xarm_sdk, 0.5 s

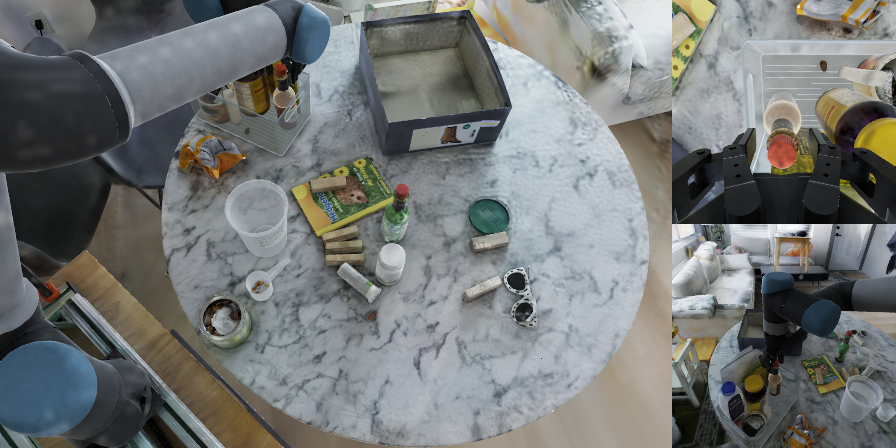R 655 203 167, 0 0 -100, -23 97 0, 48. Camera 193 -356 885, 34 30 -89, 66 -75 0
arm.set_servo_cartesian([655.0, 202.8, 167.3, 179.8, 0.1, -166.9])
arm.set_gripper_position(477)

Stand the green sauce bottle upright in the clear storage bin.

arm.set_servo_cartesian([647.9, 160.9, 229.1, 179.9, 0.1, -166.9])
arm.set_gripper_position(478)
